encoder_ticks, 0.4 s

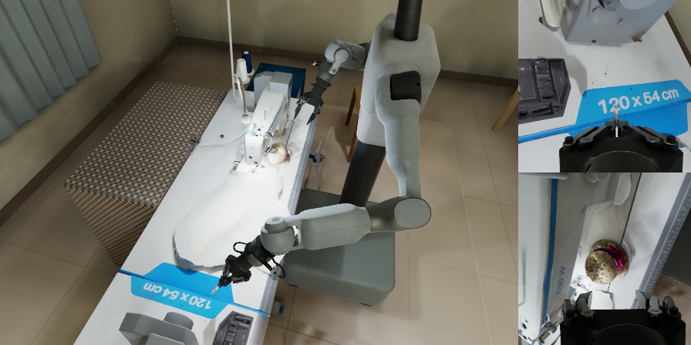R joints -46 46 -8 143 136 47 83, 297 -30 189, 33 41 -85, -86 -23 -45, 66. L joints 81 -37 -56 -80 -113 22 -40, 411 717 77, 55 35 -76, 84 -28 47, 5. Camera 171 1116 1068, 18 -66 -73, -96 -27 0
1526,2566,1960,3673,3591,2578,2990,66,2970,1623,1410,1138,762,2299,1589,5

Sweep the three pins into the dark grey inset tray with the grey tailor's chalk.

1526,2566,1960,3673,3591,2578,2990,66,2809,1667,1540,1352,783,2323,1664,0
